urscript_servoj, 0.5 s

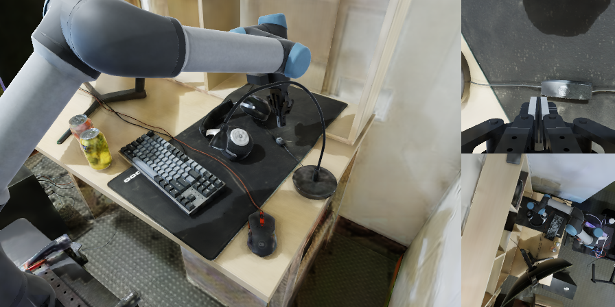R joints -193 -37 56 -103 -109 -161, 775 -130 92, -17 -29 -94, 48 81 -34, 1. Camera 67 -464 627, 60 46 -65, 59 -81 -2
servoj([-3.3761, -0.6492, 0.9760, -1.7898, -1.9032, -2.8176])
rq_move(251)

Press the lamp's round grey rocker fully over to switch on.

servoj([-3.3760, -0.6233, 1.0095, -1.8513, -1.9032, -2.8167])
rq_move(254)
